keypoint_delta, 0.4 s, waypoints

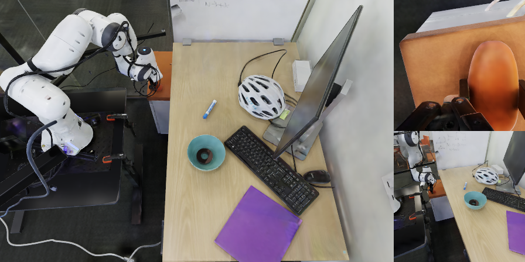R -258 1310 985, 1 100 7, 16 -7 98, 46. Camera 1104, 0 89 45, 100 0 0

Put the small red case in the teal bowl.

R512368417497496530485505452
